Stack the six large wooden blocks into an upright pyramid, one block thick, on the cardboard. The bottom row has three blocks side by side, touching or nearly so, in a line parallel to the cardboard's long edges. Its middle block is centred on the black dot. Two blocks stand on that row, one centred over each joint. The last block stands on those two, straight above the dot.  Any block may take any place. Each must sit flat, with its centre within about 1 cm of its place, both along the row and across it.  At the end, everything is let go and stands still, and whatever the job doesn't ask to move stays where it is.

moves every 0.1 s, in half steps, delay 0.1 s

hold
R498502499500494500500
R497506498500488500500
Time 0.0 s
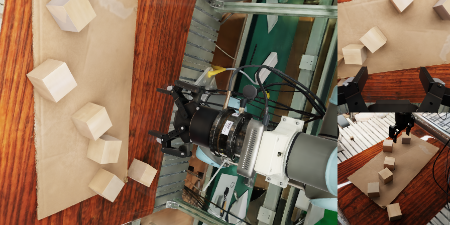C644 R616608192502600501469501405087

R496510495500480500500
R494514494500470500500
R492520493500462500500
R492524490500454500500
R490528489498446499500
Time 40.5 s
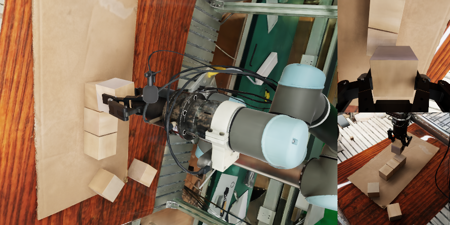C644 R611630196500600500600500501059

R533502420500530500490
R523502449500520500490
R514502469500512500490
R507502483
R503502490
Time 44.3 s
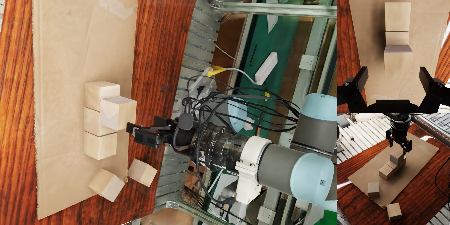C644 R618620181499600500599501485087

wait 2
R503502495
R505506480500504500500
R510510455500510500500
R516518426500518500500
R526524397500526500500
R536532372500532500500
R546538351500538500500
R559544337500542500500
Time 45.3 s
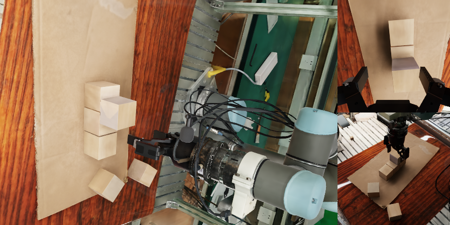C644 R621622169499600500597501475087

R571550328500546500500
R584554326500548500500
R594558328500550500500
R602560335500548500500
R605560346500548500500
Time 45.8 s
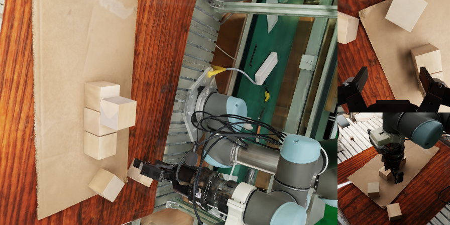C644 R631629144499600500588501453087

R604558362498544499500
R599554379498540499500
R589548399498536499500
R575540419500530500500
R557530443500522500500
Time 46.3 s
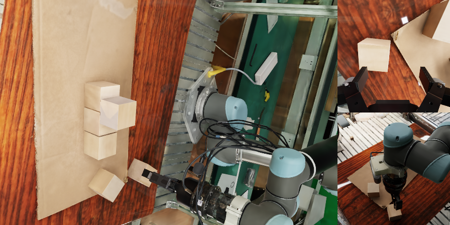C644 R646637124499600500576501434087

R537520464500514500500
R523512481500508500500
R512508491
R508504495
R504504498
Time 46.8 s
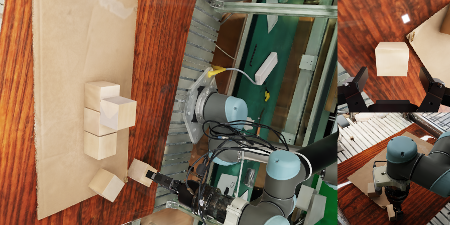C644 R651640118499600500570501429087

hold
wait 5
R500510500
R500522500
R500534500
R500544500
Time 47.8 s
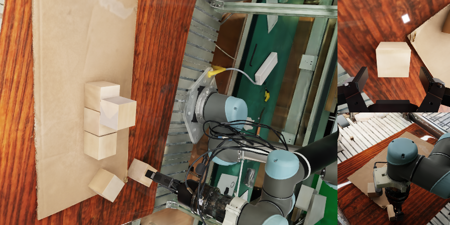C644 R652641118499600500570501429087

R500548500
R500550500
R500550500
R500540500
R500532500
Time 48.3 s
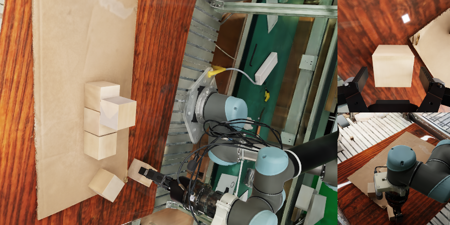C644 R652648118499600500570501429087

R500524500
R500516500500500500488
R500510500500500500487
R500506500500500500460
R500504500501500498460
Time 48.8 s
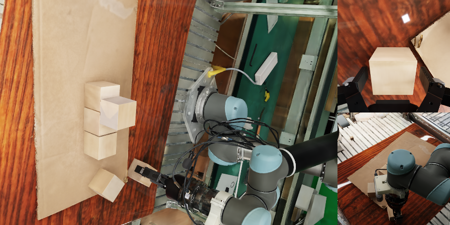C644 R652651118499600500570501429084

R500502500501500498460
R500502500501500498460
R500500500500500500460
R499500502500500500460
R500482500500500500460
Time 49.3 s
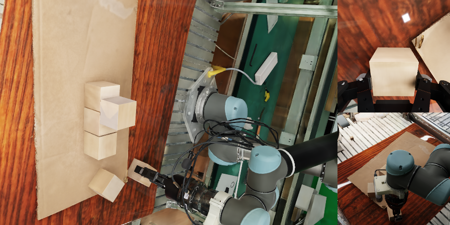C644 R652652118500600500570501429062

R500464500500500500460
R493436508
R485414517
R473398530
R462390545
